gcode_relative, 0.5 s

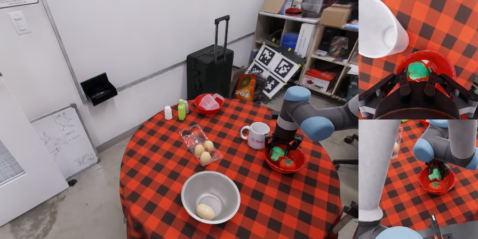R 498 -199 48, 0 0 -100, -79 -61 0, 51. Camera 299 506 748, 59 -51 -63, -68 -73 -5

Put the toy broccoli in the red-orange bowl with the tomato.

G91 G1 X-0.2 Y0.2 Z1.0 A-0.1 B-0.1 C0.0 S66.1
